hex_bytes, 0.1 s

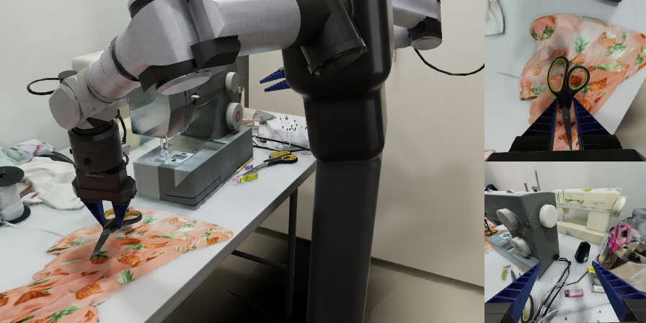R 70 396 1541, -96 28 -10, -10 1 99, 103. L -265 517 901, 1 97 26, 99 3 -15, 32. Camera 586, 0 39 92, 100 0 0

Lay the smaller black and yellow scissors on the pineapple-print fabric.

8008008008008008000007FE80D8107F47FD80DFFF
